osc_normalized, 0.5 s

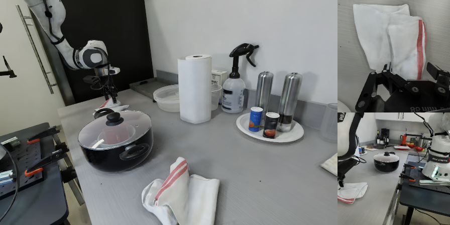R 512 310 35, -1 -2 -100, -17 99 -2, 86. Camera 250 -668 387, 51 74 -43, 79 -60 -9

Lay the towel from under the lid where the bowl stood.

[-0.002, 0.004, 0.001, 0.000, 0.000, 0.000, -0.95]
